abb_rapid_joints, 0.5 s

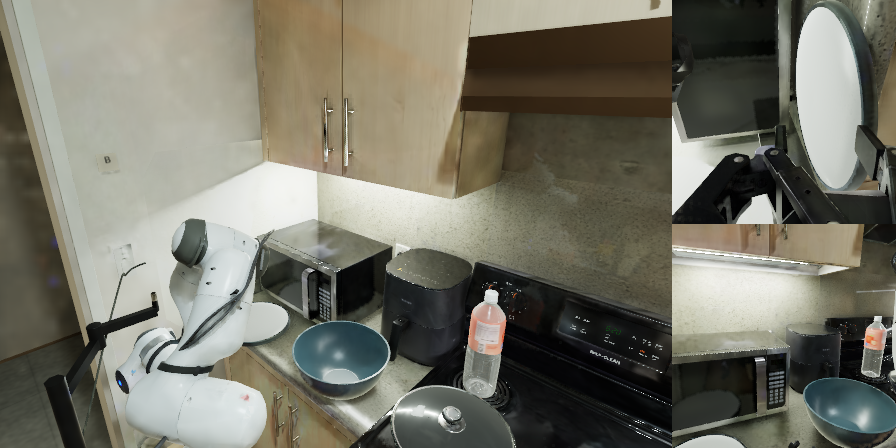R joints 28 41 48 -138 -124 81 69, 328 463 75, 97 16 -18, -18 2 -98, 53. Camera -232 -530 858, 71 61 -33, 65 -76 0
MoveAbsJ [28.0,41.4,47.9,-137.6,-124.5,81.3,68.5], vmax, fine, tool0;
g_MoveTo 53.3;

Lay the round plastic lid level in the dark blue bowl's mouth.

MoveAbsJ [28.5,42.0,48.0,-137.2,-124.9,82.5,68.2], vmax, fine, tool0;
g_MoveTo 52.5;
